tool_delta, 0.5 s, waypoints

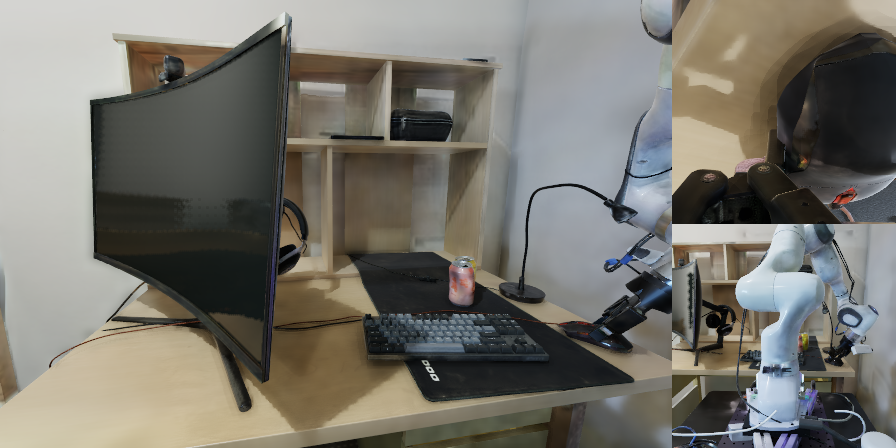R 589 345 554, -46 84 30, -70 -13 -70, 63. Camera 367, 0 18 98, 100 -1 0

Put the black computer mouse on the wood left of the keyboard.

R490501476501498502459
